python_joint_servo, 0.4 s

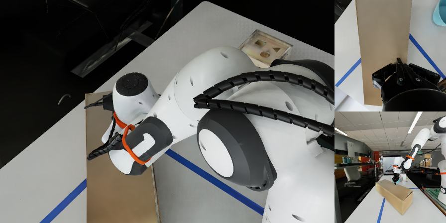R joints -19 5 1 -143 -11 157 -143, 479 -161 150, 11 -12 -99, -72 -69 0, 1. Camera 3 344 1132, 39 -53 -76, -80 -59 0
arm.servo_j([-0.336, 0.083, 0.023, -2.504, -0.193, 2.748, -2.492])
arm.gripper.move(0.001)

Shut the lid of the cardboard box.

arm.servo_j([-0.341, 0.098, 0.012, -2.534, -0.211, 2.804, -2.488])
arm.gripper.move(0.000)
